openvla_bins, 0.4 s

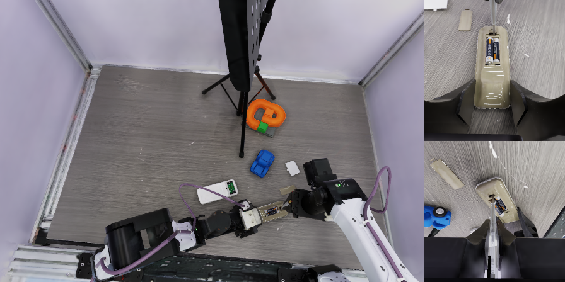R 234 201 793, -4 39 92, -18 90 -39, 10. L 146 246 847, 92 -13 36, 28 88 -38, 49. Camera 892, 1 -40 -92

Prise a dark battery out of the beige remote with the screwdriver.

128 128 129 128 128 127 0 128 128 128 128 128 128 23
